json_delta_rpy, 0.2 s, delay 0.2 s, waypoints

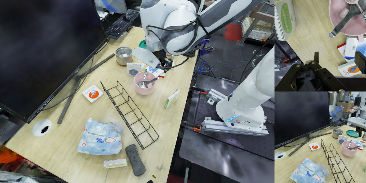R 408 -20 176, -16 -21 -97, 91 -41 -6, 66. Camera 320 497 684, 23 -53 -82, -92 -39 0

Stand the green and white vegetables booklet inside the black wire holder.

{"arm": {"position": {"x": -59.2, "y": 42.0, "z": -18.3}, "rotation": {"roll": -0.5, "pitch": -1.7, "yaw": -0.5}}}
